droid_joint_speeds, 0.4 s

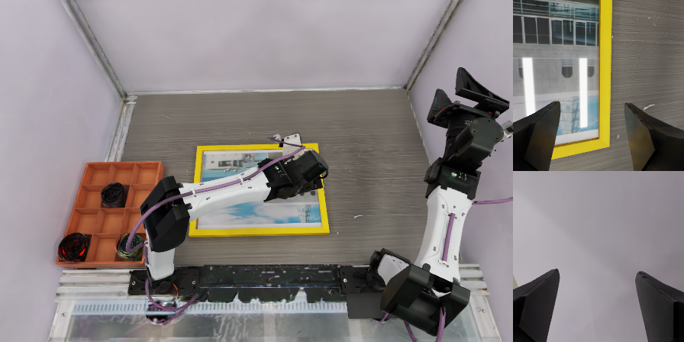R joints -28 58 54 11 -7 98, 349 -422 423, 93 -35 12, 16 8 -98, 71. L joints -65 108 89 -34 -27 -64, 254 -108 146, 64 -28 -72, 1 -93 37, 61. Camera -172 15 954, 50 2 -87, -1 -100 -2

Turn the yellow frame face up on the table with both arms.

[0.00, 0.00, 0.00, 0.00, 0.00, 0.00, 0.21, 0.00, 0.00, 0.00, 0.00, 0.00, 0.00, 0.31]
